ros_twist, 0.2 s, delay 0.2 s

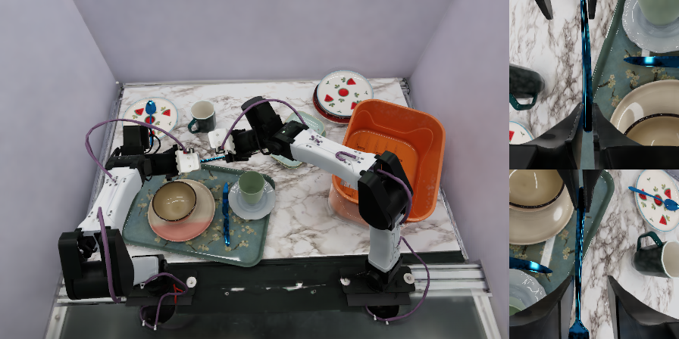R 326 122 184, 6 85 -52, 87 21 45, 35. L 305 211 158, 37 -78 -51, -89 -15 -43, 8. Camera -167 35 948, 49 0 -87, -1 -100 -1

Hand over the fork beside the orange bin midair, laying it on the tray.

right_twist: {linear: {x: -0.014, y: -0.052, z: 0.039}, angular: {x: -0.01, y: 0.05, z: -0.03}}
right_gripper: {position: 0.034}
left_twist: {linear: {x: -0.010, y: 0.011, z: 0.006}, angular: {x: -0.03, y: 0.03, z: 0.05}}
left_gripper: {position: 0.000}
